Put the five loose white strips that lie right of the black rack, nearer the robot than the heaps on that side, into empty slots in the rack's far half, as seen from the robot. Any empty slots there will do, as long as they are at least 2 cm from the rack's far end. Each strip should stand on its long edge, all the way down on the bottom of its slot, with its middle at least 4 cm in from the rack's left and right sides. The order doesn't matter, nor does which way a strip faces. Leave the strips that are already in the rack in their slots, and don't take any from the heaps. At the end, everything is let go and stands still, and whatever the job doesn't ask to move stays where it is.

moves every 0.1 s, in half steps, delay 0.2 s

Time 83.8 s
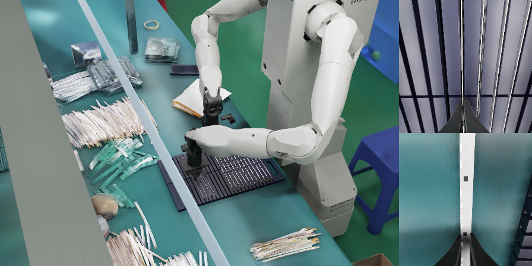C544 R511895654500600500534501406008e508820760 L493892592501600502594498535007e586804548

R490452498 L492488494
R479442493 L492478494
R465434485491506507500 L493470497506496501510
R459434478482510512500 L497468501514492497509
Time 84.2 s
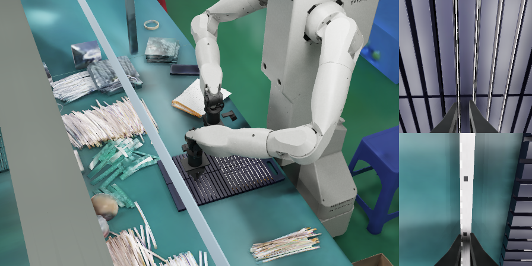C544 R512889653502600501534500406008e507819760 L494892592502600502593498536013e586804548

R455444478476516516500e490476528 L491456507519486495505
R451454481473518517500e497482532 L492452509522484494500
R450460481471518518500 L492446518525484493500
R449462478471520518500 L490440519524484495500
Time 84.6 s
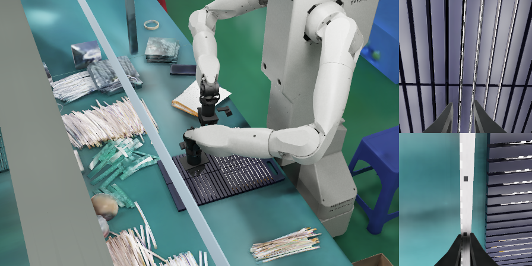C544 R505879648495599489527491404008e505816762 L493887592503600509591494540021e587803547

R456472481473520517500 L490442524522484494500
R460478481471520516500 L492446529523484492500
R461480479471520516500 L491448535525484493500
R462482482471520516500 L489450541525484493500
